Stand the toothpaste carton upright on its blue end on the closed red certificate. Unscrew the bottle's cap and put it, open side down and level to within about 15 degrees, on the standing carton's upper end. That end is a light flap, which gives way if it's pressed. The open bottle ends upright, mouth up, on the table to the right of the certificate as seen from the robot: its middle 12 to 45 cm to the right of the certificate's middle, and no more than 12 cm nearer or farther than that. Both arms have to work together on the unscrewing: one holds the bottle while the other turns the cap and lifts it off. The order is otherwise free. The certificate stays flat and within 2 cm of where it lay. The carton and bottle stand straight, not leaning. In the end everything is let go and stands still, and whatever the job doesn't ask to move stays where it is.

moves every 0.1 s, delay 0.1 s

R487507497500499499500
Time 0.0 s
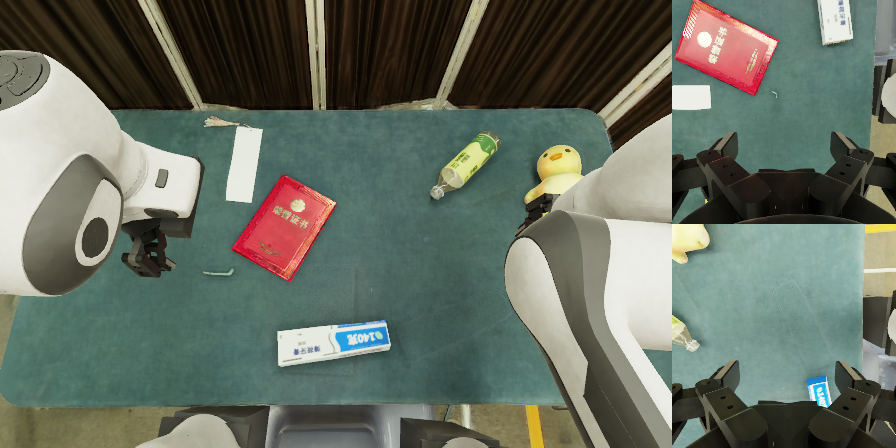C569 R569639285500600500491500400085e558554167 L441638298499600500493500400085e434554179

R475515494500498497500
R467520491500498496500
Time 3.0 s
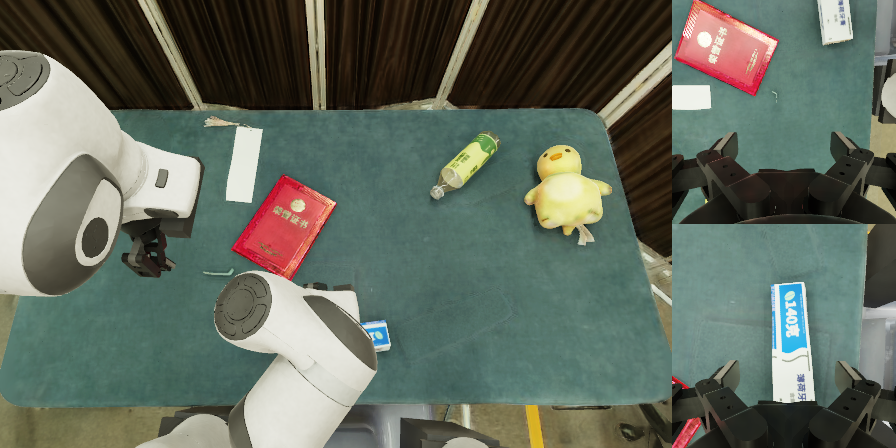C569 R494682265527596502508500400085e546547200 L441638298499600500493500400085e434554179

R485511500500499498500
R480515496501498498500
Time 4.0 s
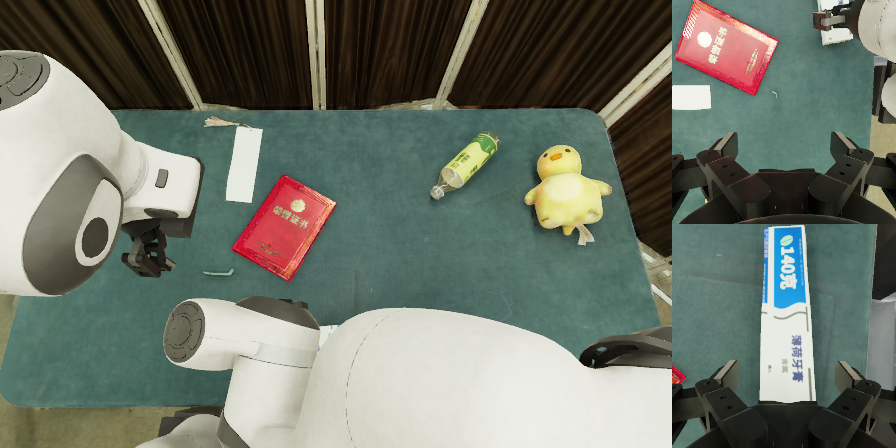C569 R483695263532595504511500401085e542553230 L441638298499600500493500400085e434554179

R498508499
R499507501
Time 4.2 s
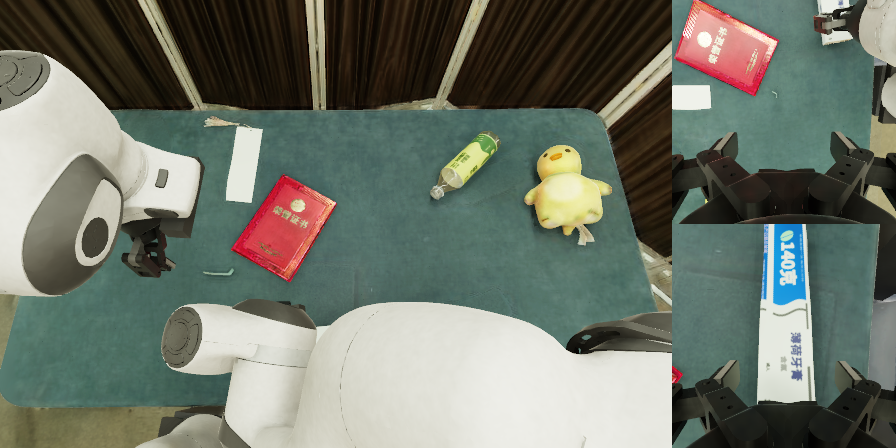C569 R483697263533594504512500401085e541554232 L441638298499600500493500400085e434554179

R498508500500500499500
R497507499
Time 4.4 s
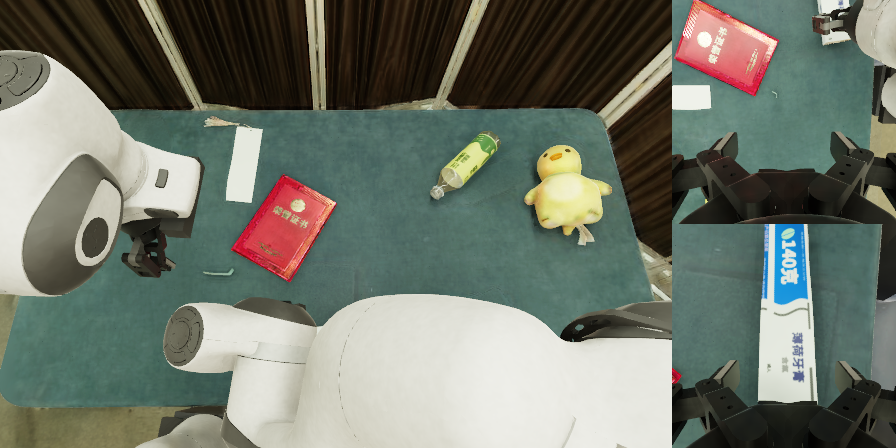C569 R483699262533594504512500401085e541554234 L441638298499600500493500400085e434554179

R498503501
hold
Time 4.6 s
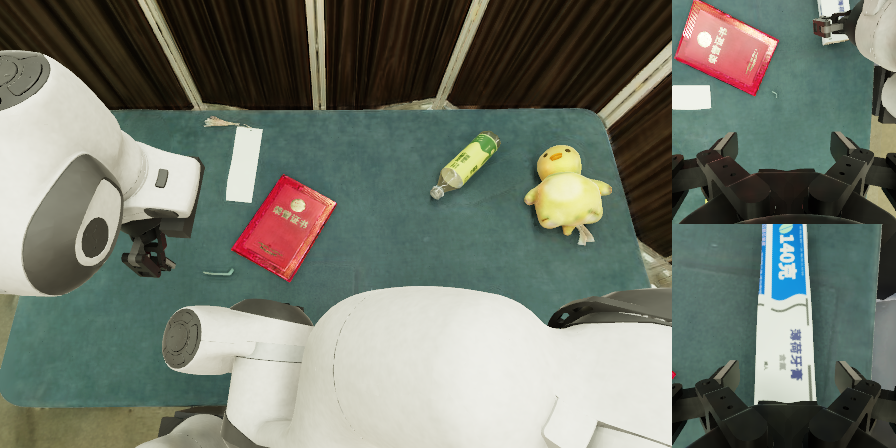C569 R482699262533594504511500401085e540555235 L441638298499600500493500400085e434554179

hold
hold
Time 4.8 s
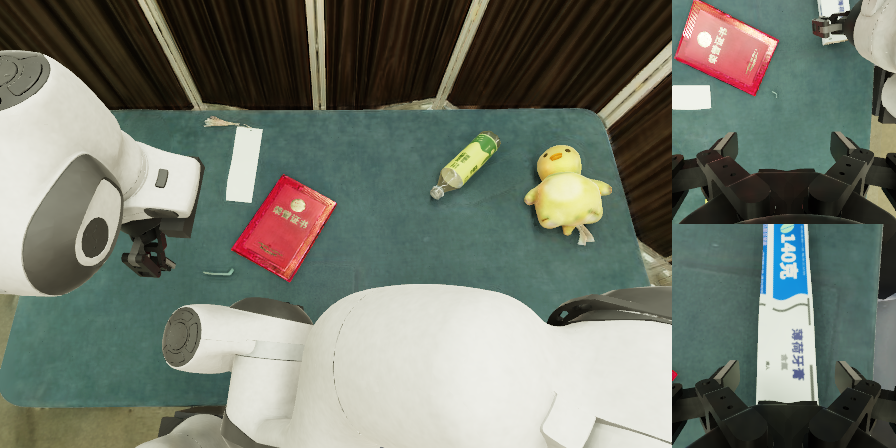C569 R482699263533594504512500401085e540555235 L441638298499600500493500400085e434554179

hold
R505513500
R509525500
R507522499
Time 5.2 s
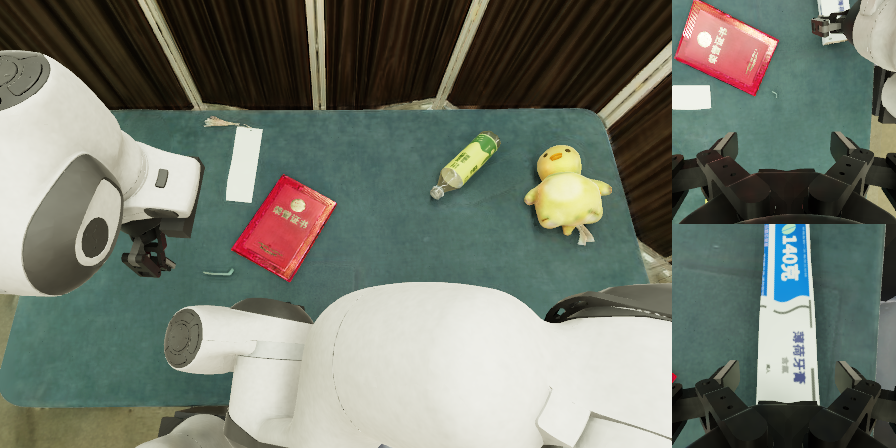C569 R484704262534594504512500401085e540557238 L441638298499600500493500400085e434554179

R504515501
R503511503
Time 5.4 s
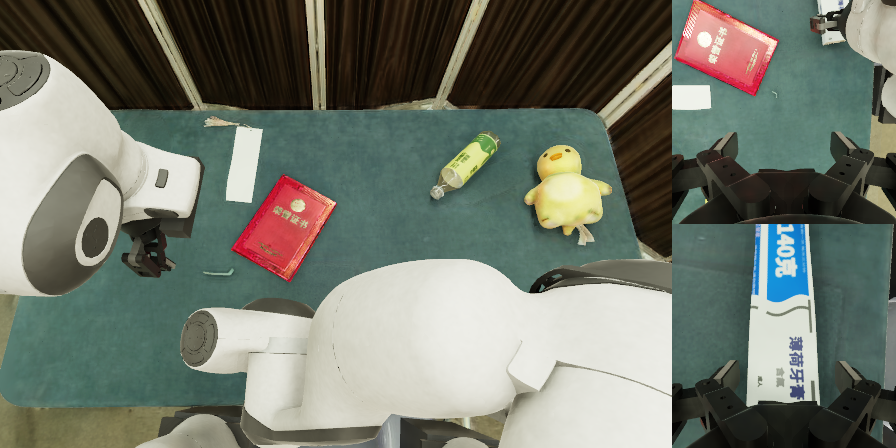C569 R485707263534594504512500401085e539559241 L441638298499600500493500400085e434554179

R504512500500499500460
R502509499499500500460
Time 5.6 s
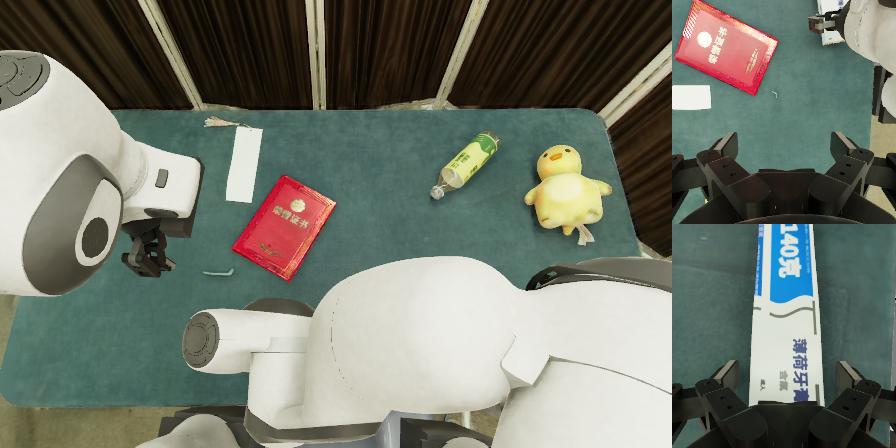C569 R486710263534594504512500401082e539559242 L441638298499600500493500400085e434554179

R500502501500500500460
R499501500500500500460
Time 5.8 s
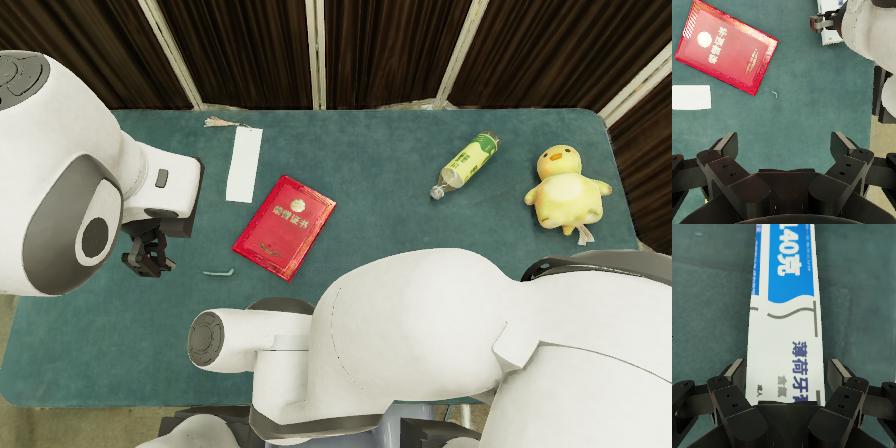C569 R486710263534594504512500401064e538560243 L441638298499600500493500400085e434554179

R500502500500500500460
R501502500500500500460
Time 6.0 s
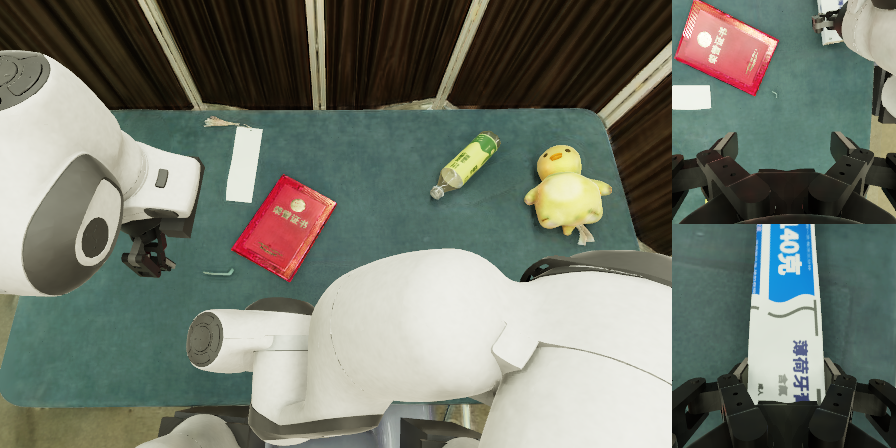C569 R486710263534594504512500401059e538560243 L441638298499600500493500400085e434554179

R501487500500500500460
R501472500500500500460
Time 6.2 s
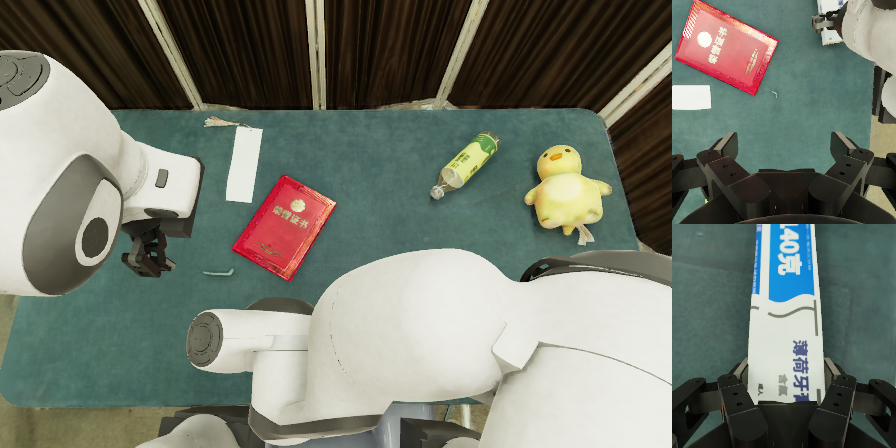C569 R486709263534594504512500401059e539559241 L441638298499600500493500400085e434554179

R501476499
R501492497
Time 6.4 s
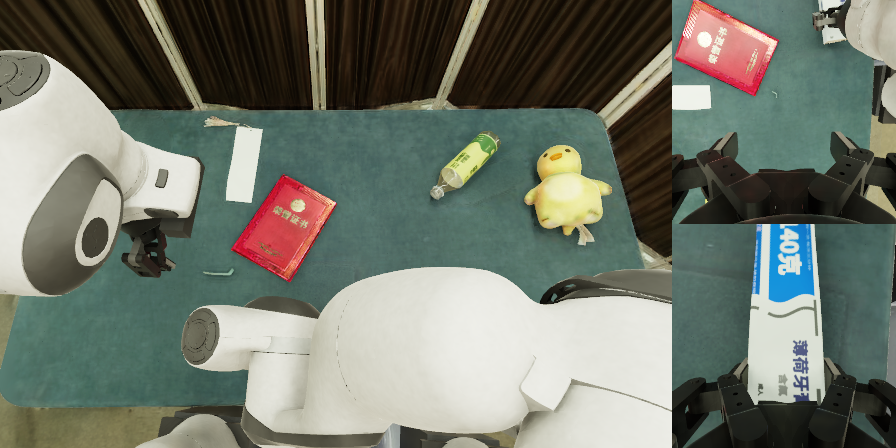C569 R486701264534594506513501401059e540556237 L441638298499600500493500400085e434554179

R501506497
R500503501
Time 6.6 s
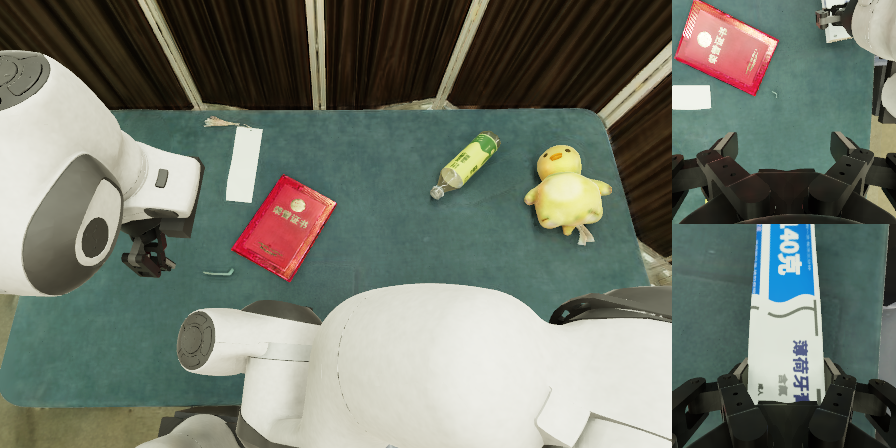C569 R487703263534594504512499401059e541556236 L441638298499600500493500400085e434554179

hold
hold
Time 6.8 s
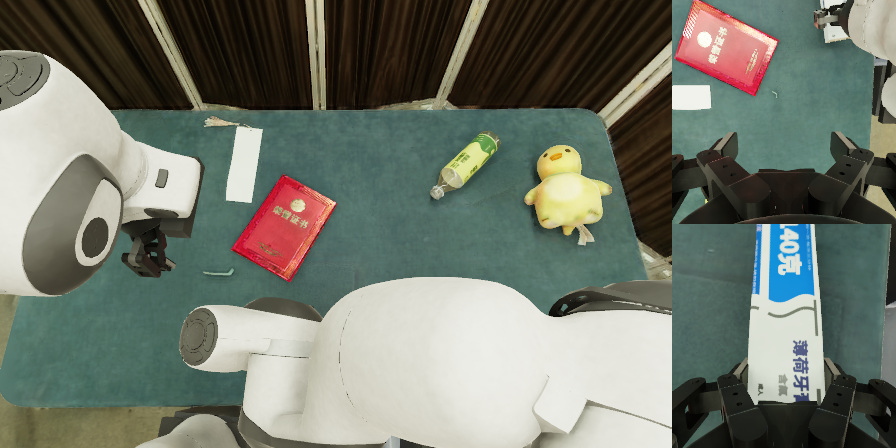C569 R486703263534594504513500401059e541556236 L441638298499600500493500400085e434554179

hold
hold
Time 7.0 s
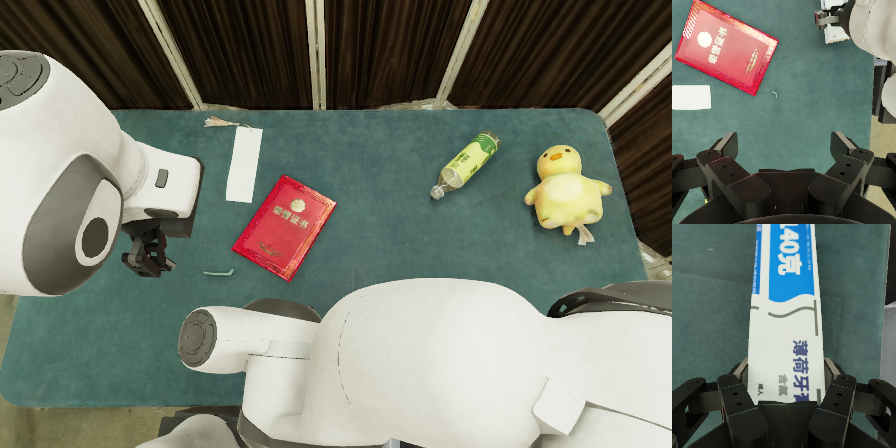C569 R486703263534594504513500401059e541555235 L441638298499600500493500400085e434554179

hold
R498484505498499508490
R497468511496498516490
R500459519495498519490
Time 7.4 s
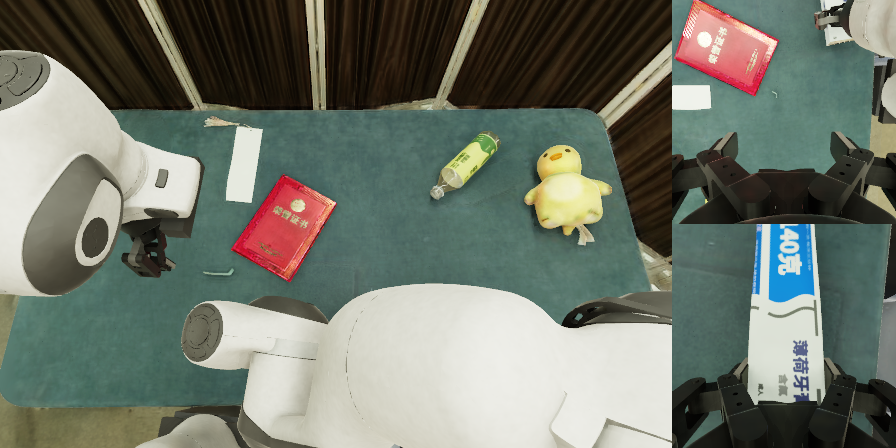C569 R485696266522597502514499401059e543552227 L441638298499600500493500400085e434554179

R499465517494498518490
R491470520493497519490
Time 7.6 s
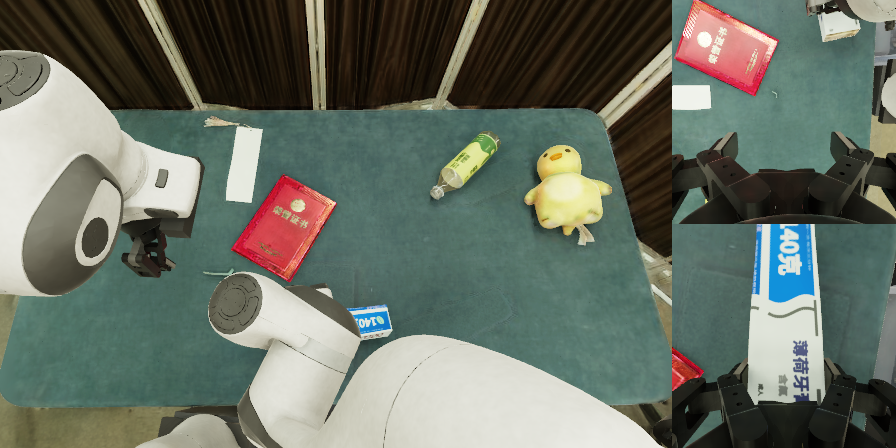C569 R485689270510600499515497401059e545548215 L441638298499600500493500400085e434554179

R493471527494497519490
R493475530494498519490
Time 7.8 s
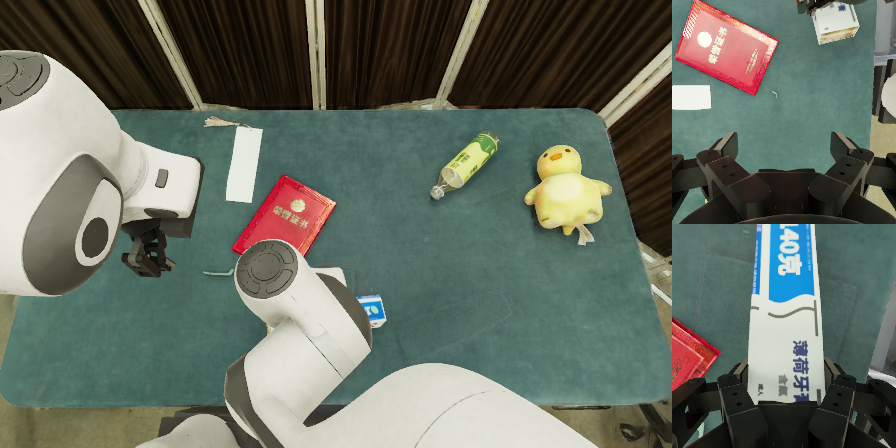C569 R483683276496600495518496402059e546547210 L441638298499600500493500400085e434554179

R492476532494497519490
R491480531495497517490
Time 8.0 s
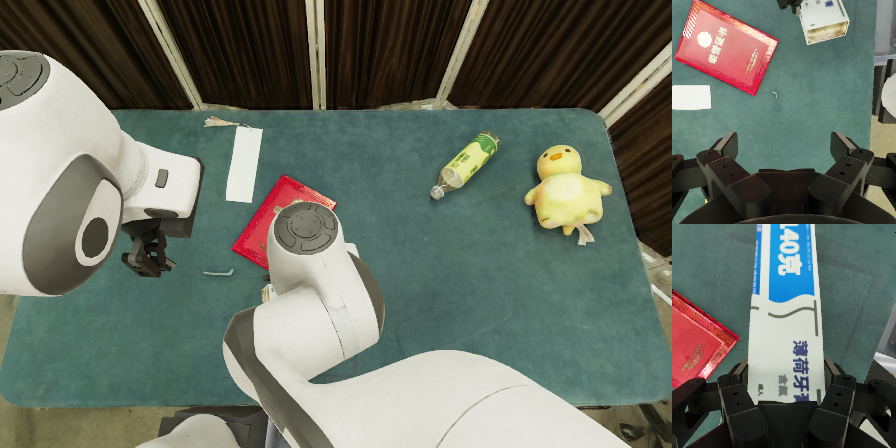C569 R482677283482598491520495402059e547547210 L441638298499600500493500400085e434554179

R491483529495498516490
R493489522496498512490
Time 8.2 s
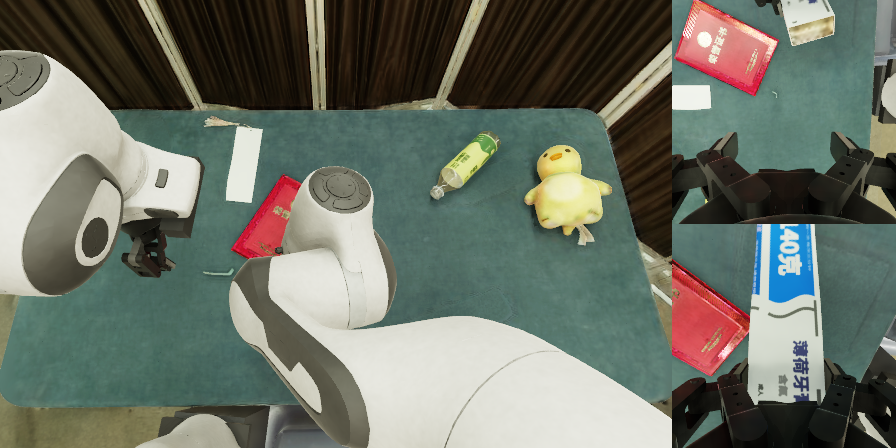C569 R480674289471595488522494403059e548547214 L441638298499600500493500400085e434554179

R494488524496498512490
R492487527496498514490
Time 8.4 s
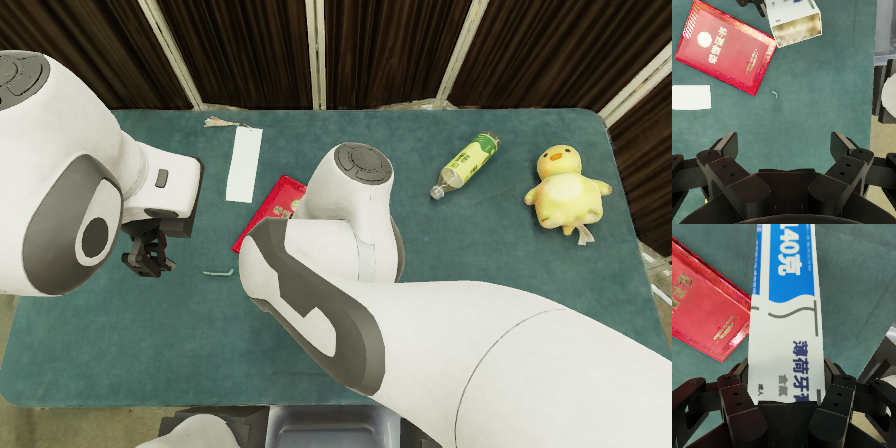C569 R480671294464592485523494403059e549548218 L441638298499600500493500400085e434554179

R493488525496498513490
R495490526496498512490
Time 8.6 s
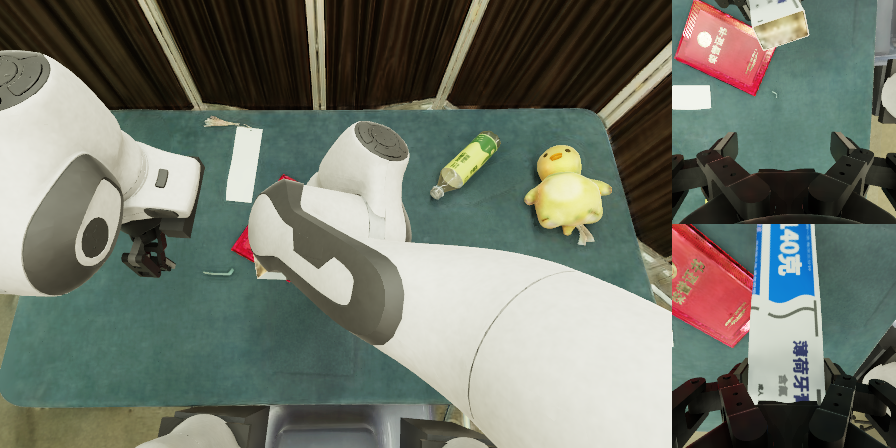C569 R479669300455587482525493403059e551549222 L441638298499600500493500400085e434554179

R491489527496497514490
R492490525496498512490
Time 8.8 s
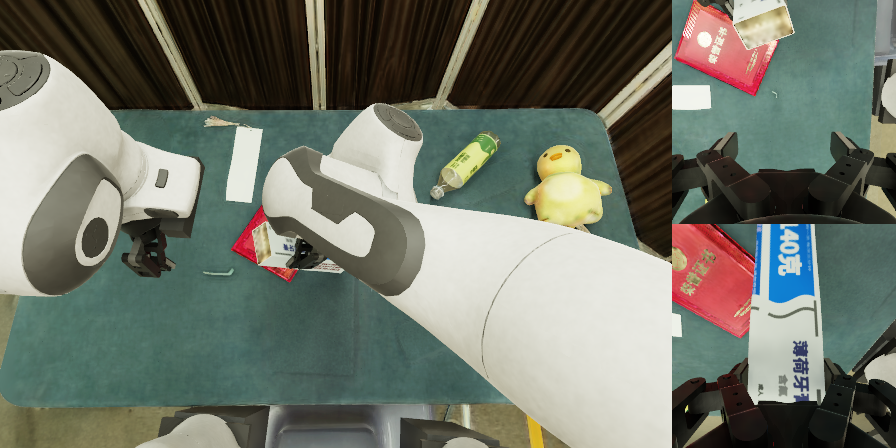C569 R476666305447583480527494404059e552550228 L441638298499600500493500400085e434554179

R496493526496498513490
R492492527496497515490
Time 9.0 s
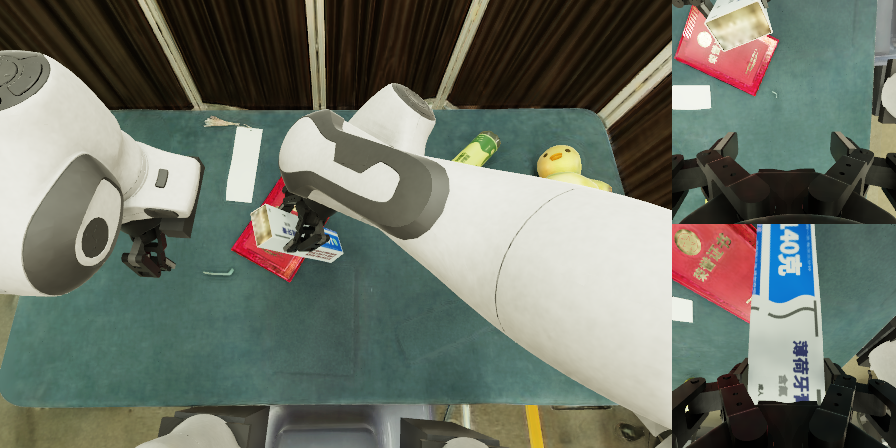C569 R476665310441577477529493404059e554552234 L441638298499600500493500400085e434554179

R493493522497498512490
R497497523496498512490
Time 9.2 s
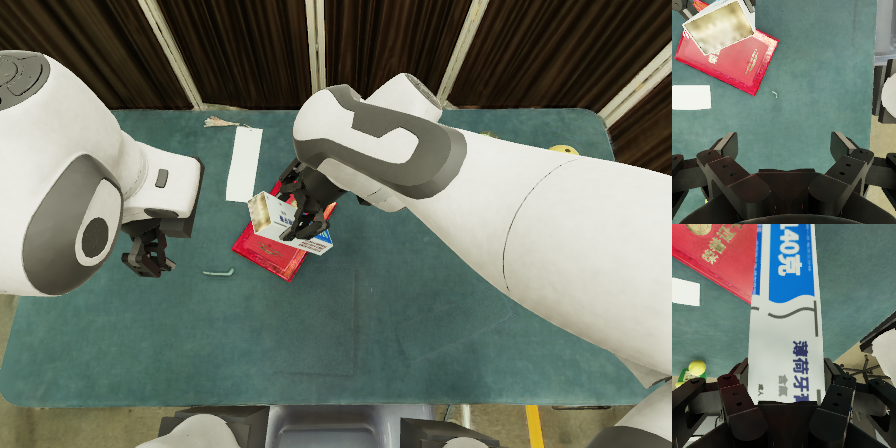C569 R475663317433570474531494405059e556555240 L441638298499600500493500400085e434554179

R493497522496498515490
R492500529494498520490
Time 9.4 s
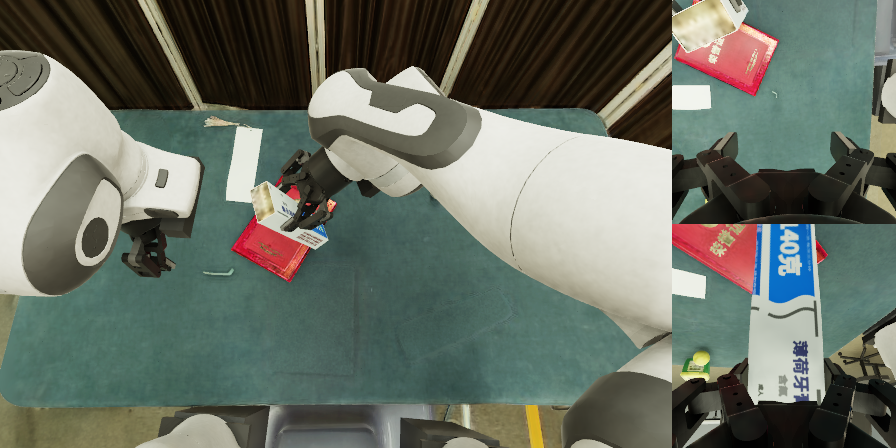C569 R473662320427562471532494406059e559559247 L441638298499600500493500400085e434554179

R498506527495498519490
R497505514497498511490
